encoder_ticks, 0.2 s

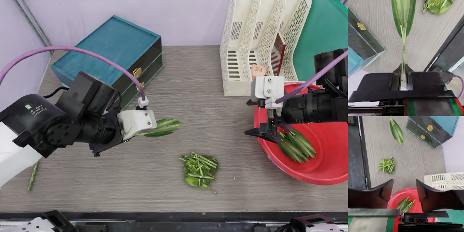R joints 8 68 69 -58 -46 -67, 253 -167 254, 27 77 -58, 96 -13 27, 71. L joints -35 70 67 -61 4 38, 220 168 191, 31 -31 -90, -92 -32 -21, 7. Camera -7 4 707, 50 2 -86, 1 -100 -2
2141,2820,2838,1383,1523,1285,71,1653,2846,2809,1353,2092,2479,7

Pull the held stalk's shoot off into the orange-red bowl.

2184,2821,2839,1436,1528,1297,72,1621,2926,2898,1399,2114,2553,1
